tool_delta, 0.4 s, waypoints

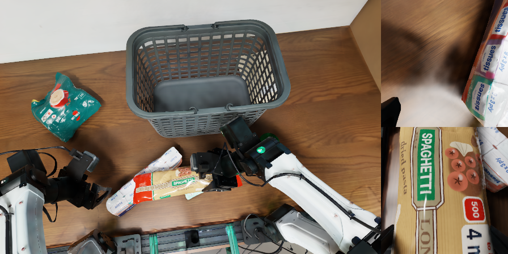R 38 702 146, -63 77 -11, -11 6 99, 72. L -280 719 128, 37 89 27, 86 -21 -47, 95. Camera 830, 0 92 40, 100 0 0

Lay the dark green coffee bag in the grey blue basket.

R514511493496502499460 L525436487493527471501
